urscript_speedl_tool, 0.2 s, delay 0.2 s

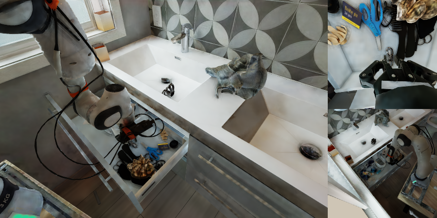R -201 686 471, -1 100 0, -79 -1 -62, 30. Camera 447, -4 70 71, 100 5 0

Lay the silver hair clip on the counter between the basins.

speedl(in_tool([0.002, 0.001, 0.010, 0.00, 0.00, 0.00]), a=5)
rq_move(163)
